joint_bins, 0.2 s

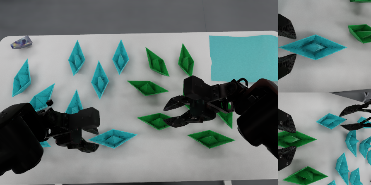R joints -29 -46 39 -111 -10 39 59, 418 -82 101, 5 66 -75, 100 -8 0, 31. L joints -31 58 -53 -126 9 56 -50, 351 149 43, 5 -41 -91, -99 -13 0, 35. Camera 152 1 857, 42 1 -91, 1 -100 0

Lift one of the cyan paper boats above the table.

128 128 128 128 128 128 128 83 129 128 126 130 126 125 129 82
